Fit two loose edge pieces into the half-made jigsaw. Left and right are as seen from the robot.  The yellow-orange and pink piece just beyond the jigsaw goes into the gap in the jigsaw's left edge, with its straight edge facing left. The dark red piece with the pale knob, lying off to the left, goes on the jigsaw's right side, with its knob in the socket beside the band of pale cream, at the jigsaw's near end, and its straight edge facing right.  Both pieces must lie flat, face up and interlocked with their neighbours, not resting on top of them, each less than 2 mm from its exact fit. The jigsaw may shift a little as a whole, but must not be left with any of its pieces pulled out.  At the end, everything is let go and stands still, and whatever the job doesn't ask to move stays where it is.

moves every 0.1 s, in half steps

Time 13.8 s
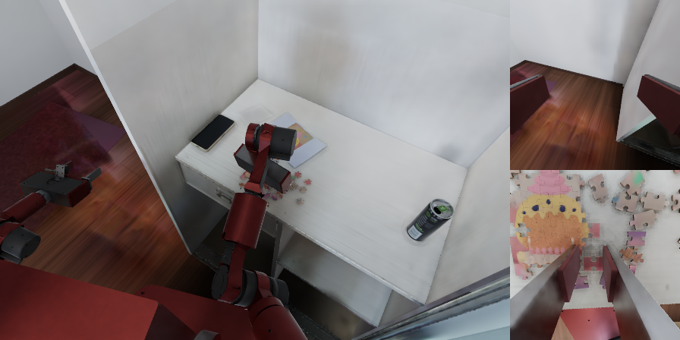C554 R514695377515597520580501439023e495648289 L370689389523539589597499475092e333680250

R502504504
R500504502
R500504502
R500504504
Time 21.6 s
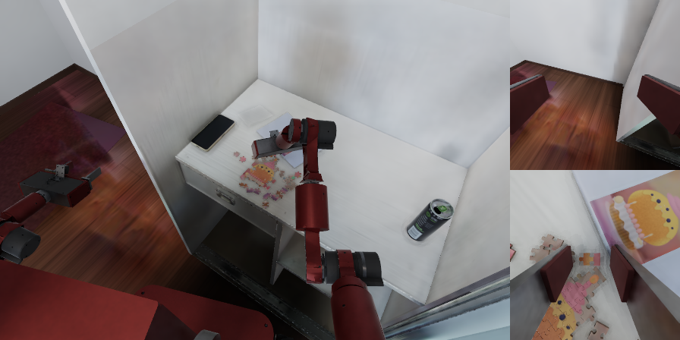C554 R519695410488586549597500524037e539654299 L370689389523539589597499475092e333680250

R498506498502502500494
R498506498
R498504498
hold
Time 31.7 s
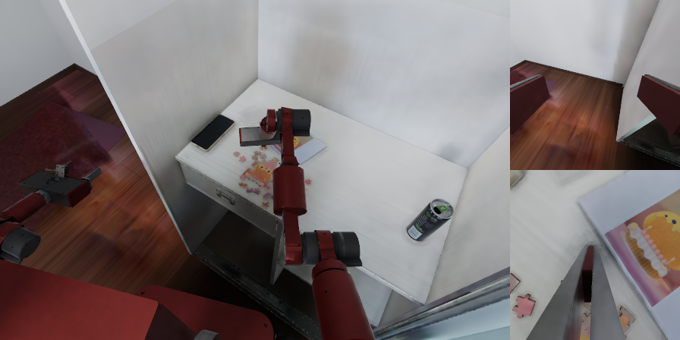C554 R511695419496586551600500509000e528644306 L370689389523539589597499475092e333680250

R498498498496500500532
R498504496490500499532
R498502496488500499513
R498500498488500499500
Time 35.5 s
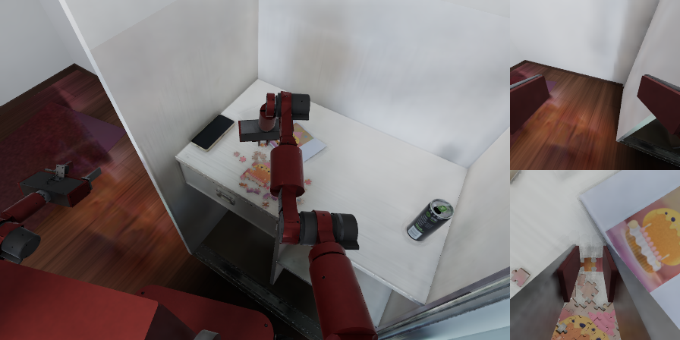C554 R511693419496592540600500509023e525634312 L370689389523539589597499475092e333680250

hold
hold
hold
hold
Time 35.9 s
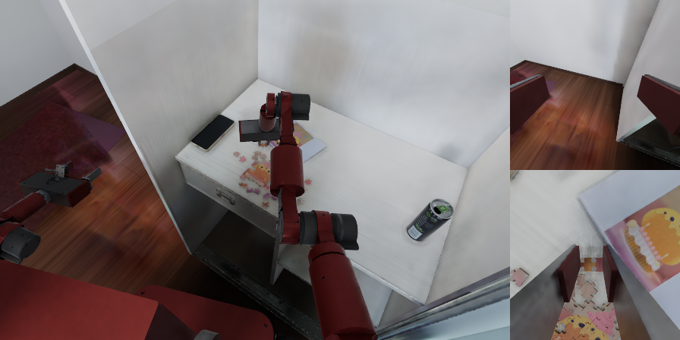C554 R511693419497592540600500509023e525634312 L370689389523539589597499475092e333680250

R498500500e498500500
R496500498500494498490e496500500
R494500496498488498490e496498500
R491500491496484498490e494496502
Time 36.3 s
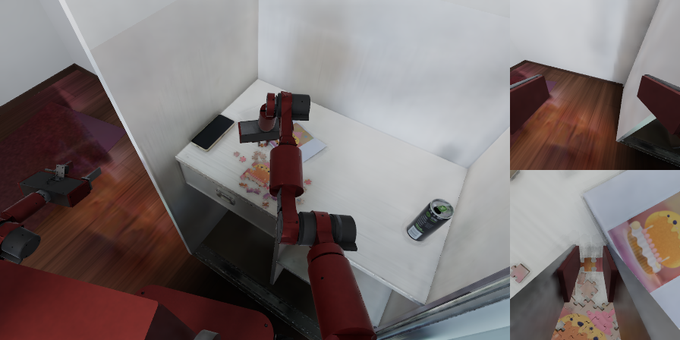C554 R510693418495592539599499515023e524634312 L370689389523539589597499475092e333680250

R487500487496480496490e490496499
R485500485496476496490e488496499
R481500483494472496490e488494501
R479500479494468496490e486492501
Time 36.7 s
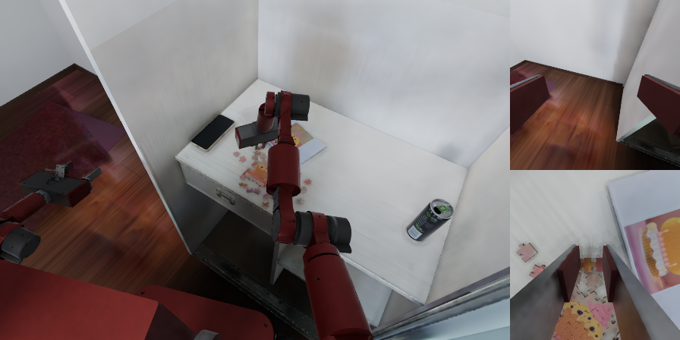C554 R507693415492594534594496534023e522633312 L370689389523539589597499475092e333680250

R477500477494464496490e484492499
R475500476494462496490e484490501
R474502472492460498490e484490501
R472502470494458498490e484490501
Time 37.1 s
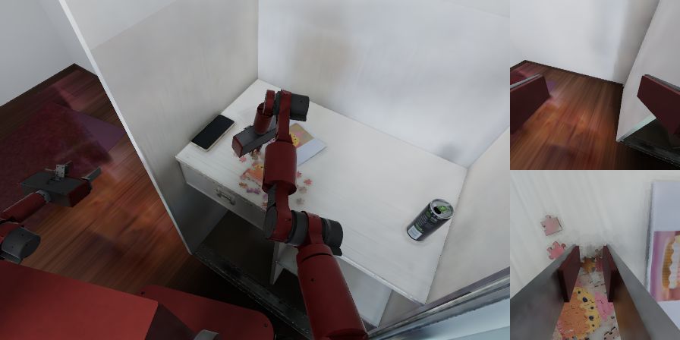C554 R502693409486595526579495561023e519631312 L370689389523539589597499475092e333680250

R470502468494456500490e482492497
R468504466494454500490e482490499
R468504464496454502490e482492497
R468502464496454504490e484494497
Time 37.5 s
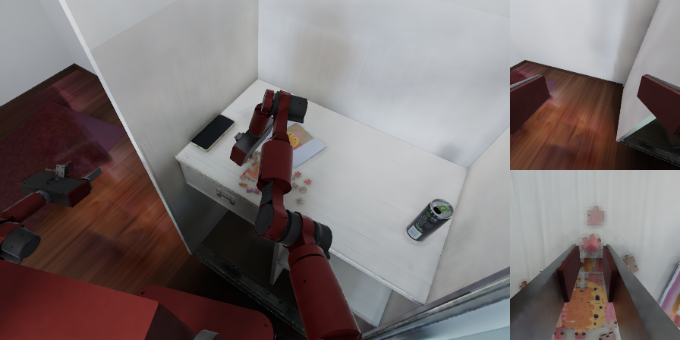C554 R495694402478596516553498585023e515629312 L370689389523539589597499475092e333680250

R468502464496454504490e486492499
R468502462498454506490e484494497
R468502462500456508490e484496495
R470502464500458508490e486494497
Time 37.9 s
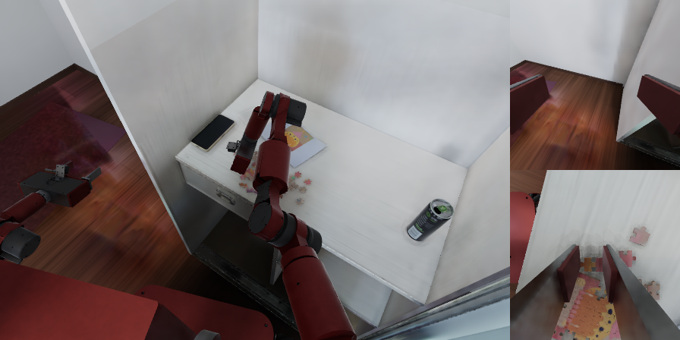C554 R489694394470595506521500598023e512628311 L370689389523539589597499475092e333680250

R470502466500460508490e488492499
R472502468500464508490e490492499
R476500468500466508490e490494499
R478500473500470506490e490496497
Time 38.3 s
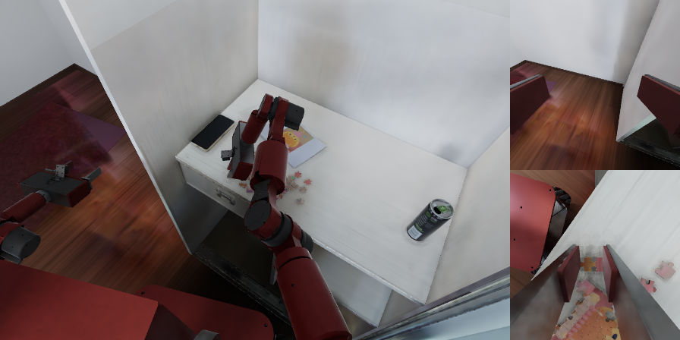C554 R484695387465594497493501600023e510627311 L370689389523539589597499475092e333680250

R481500477502476506490e492498498
R485500481502482506490e492500498
R489500487500488504490e496496500
R494500494500492502490e500496502
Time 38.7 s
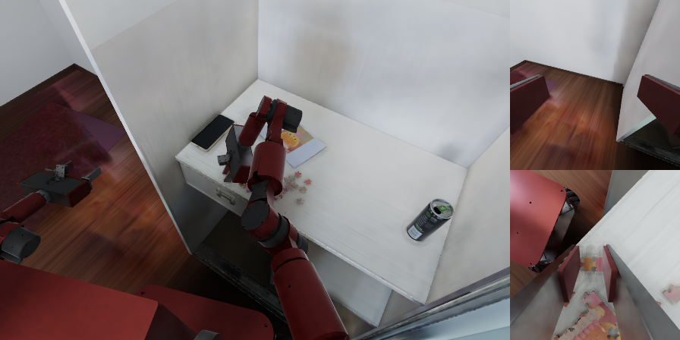C554 R481695384462592493481500598023e509627310 L370689389523539589597499475092e333680250

R498500496e500498500
hold
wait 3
R500504500
R500506500
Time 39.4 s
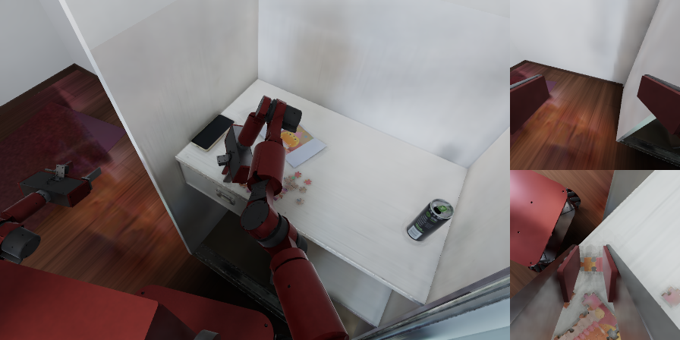C554 R480695384462592492480500598023e509627310 L370689389523539589597499475092e333680250

R500506500
R502504500
R502506500
R502506500
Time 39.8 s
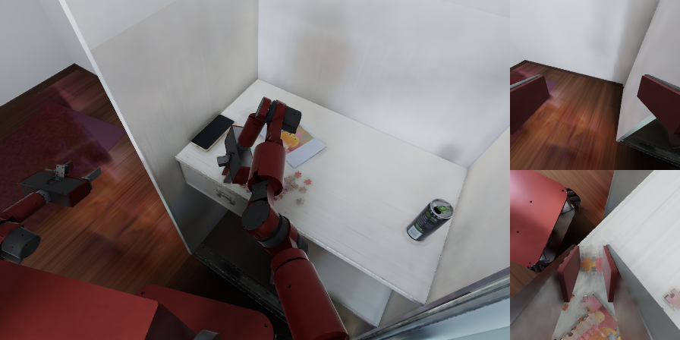C554 R480696384462592492480500598023e509627310 L370689389523539589597499475092e333680250

R500504500
R500504500
R500506500
R500506500
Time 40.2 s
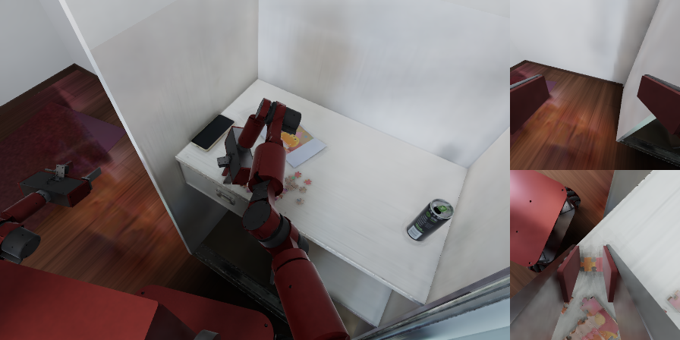C554 R480697384462592492480500598023e509627311 L370689389523539589597499475092e333680250

R500504500
R500502500500500500514
R500502500500500500512
hold
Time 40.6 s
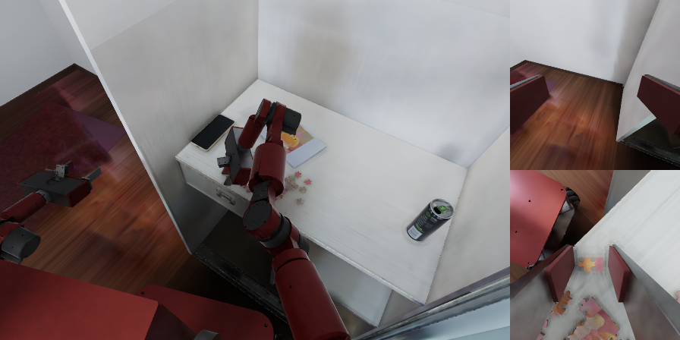C554 R480697384462592493480499598035e509627311 L370689389523539589597499475092e333680250

hold
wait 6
R500490500
R498480500
R502486502503500486500
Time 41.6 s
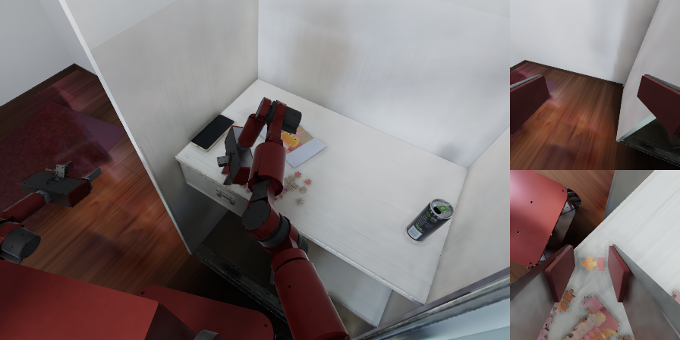C554 R481696384464593493480500598035e508627310 L370689389523539589597499475092e333680250

R506494504506500472500
R504496502508500466500
R506496502508500466500
R504498500506498468500
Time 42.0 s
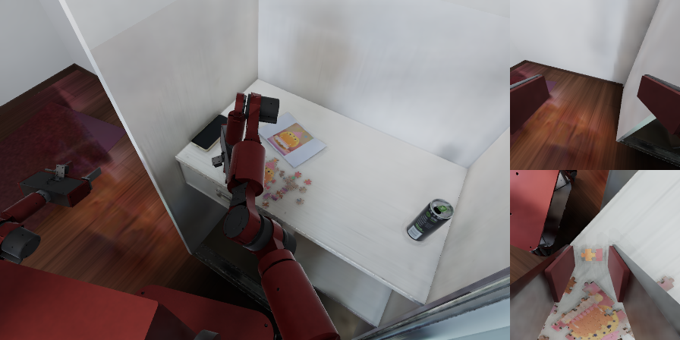C554 R482695384487599497480500598035e500625308 L370689389523539589597499475092e333680250

R504498500506498468500
R506498500508498468500
R506498500508498468500
R504502500503500478500
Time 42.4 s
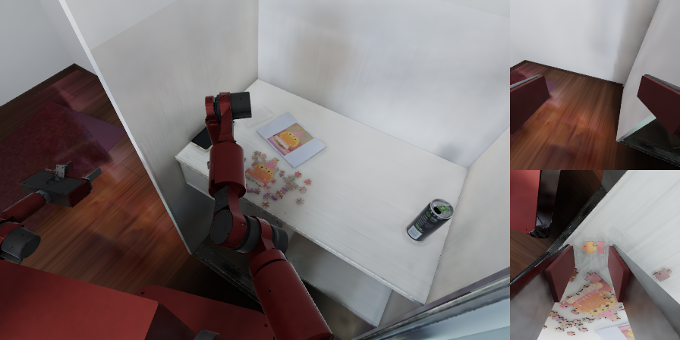C554 R483695384509600502480500598035e495624306 L370689389523539589597499475092e333680250

R500504502503500488500
R502504502502500492500
R502504500500500492500
hold
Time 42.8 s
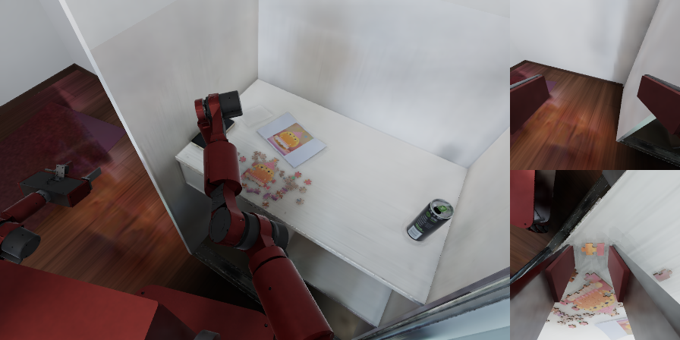C554 R483696384515599503480500598035e495623307 L370689389523539589597499475092e333680250

hold
hold
hold
R500506500
R502512502
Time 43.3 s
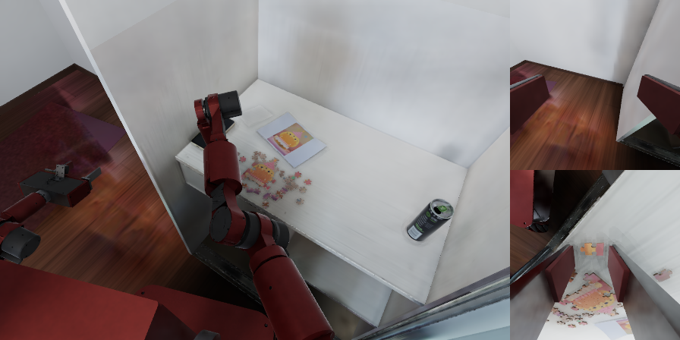C554 R484696384515599503480500598035e495622307 L370689389523539589597499475092e333680250

R504512502502500498500
R504510502
R502508500
hold
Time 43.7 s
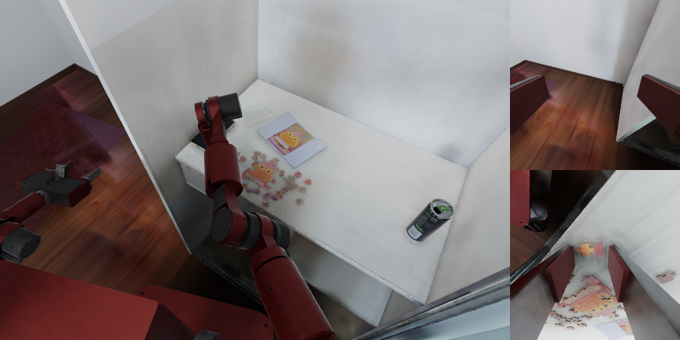C554 R484698385516599504480499598035e496623307 L370689389523539589597499475092e333680250

hold
hold
hold
R500500500500500500493
R500500500500500500493
